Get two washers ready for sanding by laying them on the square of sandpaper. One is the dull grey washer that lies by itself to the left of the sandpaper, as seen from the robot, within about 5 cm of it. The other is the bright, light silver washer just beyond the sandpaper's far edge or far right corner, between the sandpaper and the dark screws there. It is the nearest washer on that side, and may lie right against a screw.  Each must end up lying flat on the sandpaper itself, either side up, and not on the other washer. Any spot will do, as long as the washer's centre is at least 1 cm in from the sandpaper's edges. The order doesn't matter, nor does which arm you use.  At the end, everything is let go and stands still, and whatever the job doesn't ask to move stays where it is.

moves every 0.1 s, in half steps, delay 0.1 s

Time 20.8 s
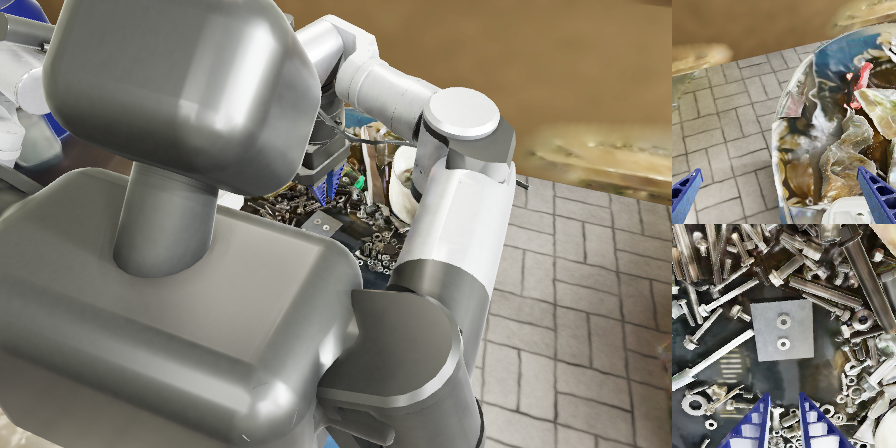C551 R496672403500600500565500576021e533599356 L429643441549558565581497442104e369644358

hold
hold
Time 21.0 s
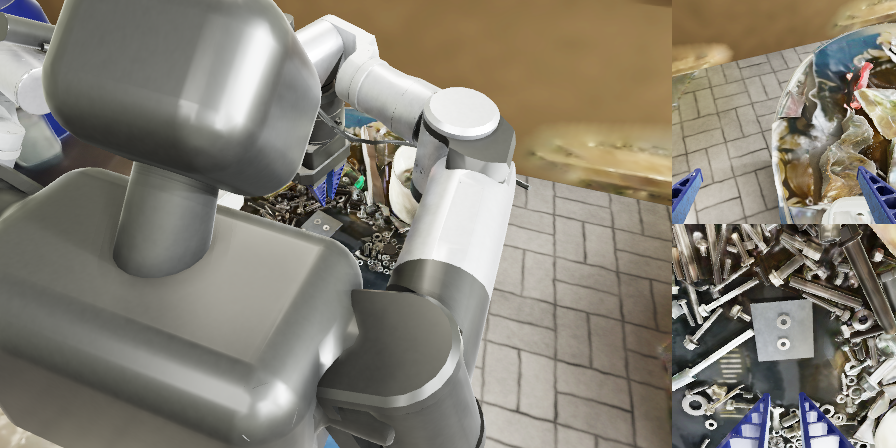C551 R496672403500600500565500576021e533599356 L429643441549558565581497442104e369644358

hold
hold
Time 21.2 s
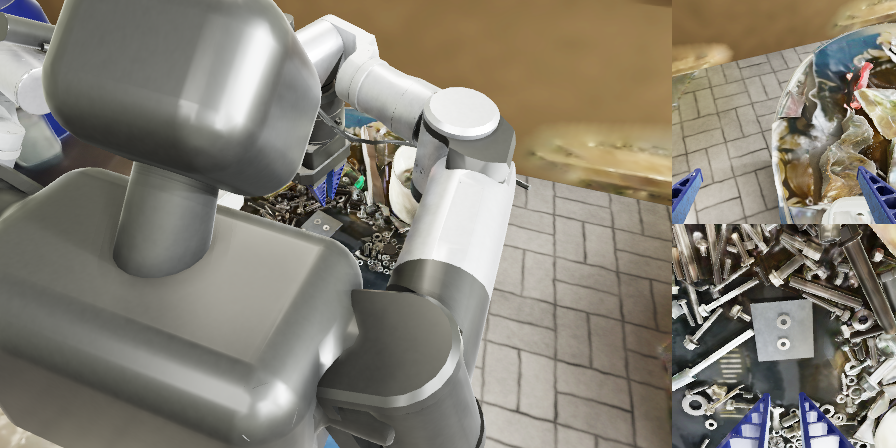C551 R496672403500600500565500576021e533599356 L429643441549558565581497442104e369644358

hold
hold
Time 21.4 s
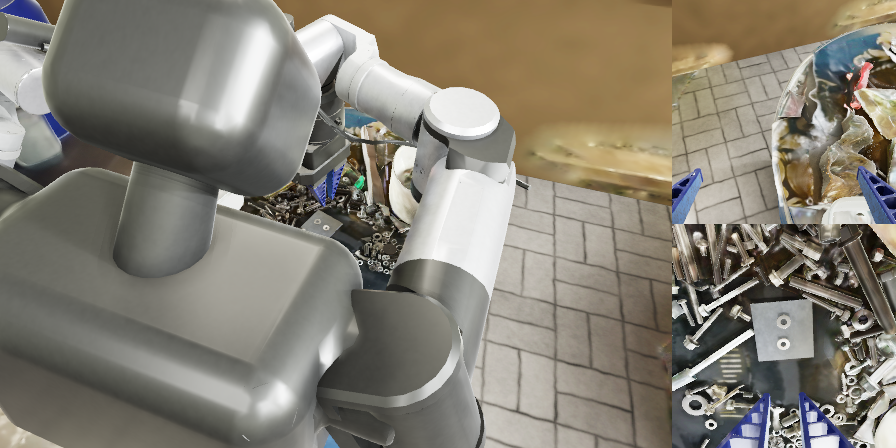C551 R496672403500600500565500576021e533599356 L429643441549558565581497442104e369644358

done
